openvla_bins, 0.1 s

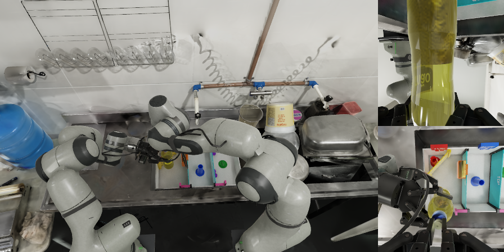R -122 104 1150, 0 57 82, 100 -4 3, 15. L -111 157 1223, 96 23 -17, 29 -79 54, 59. Camera 1250, 0 -56 -83

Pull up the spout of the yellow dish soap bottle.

128 128 128 128 128 128 0 128 128 128 128 128 128 55
